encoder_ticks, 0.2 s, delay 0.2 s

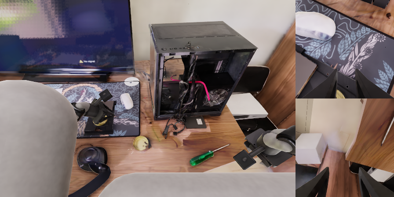R joints -54 97 -92 -135 -39 21 -50, 279 -319 115, 8 -20 -98, 91 41 -1, 42. L joints -24 68 -45 -99 34 7 -30, 501 235 70, 41 -57 -71, -83 -55 -4, 25. Torso joints 697. Base. Camera 64 60 616, 70 0 -71, 0 -100 0
1436,3146,1000,509,1606,2293,1475,42,1775,2822,1531,918,2433,2127,1702,25,697,0,0,2048

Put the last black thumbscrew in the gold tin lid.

1436,3146,1000,509,1606,2293,1475,42,1792,2799,1504,857,2457,2155,1816,26,697,0,0,2049
